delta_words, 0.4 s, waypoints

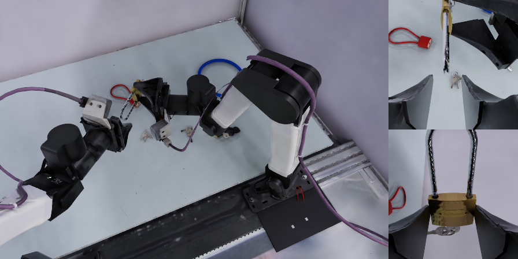R -164 543 445, -100 1 5, -1 -100 1, 57. L -204 551 352, 31 23 92, 95 0 -32, 36. Camera 700, -1 86 51, 100 1 0

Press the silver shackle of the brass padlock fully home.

R right 0 tipaway 0 close 41 L right 1 up 15 away 6 tipaway 3 tipright 1 open 1
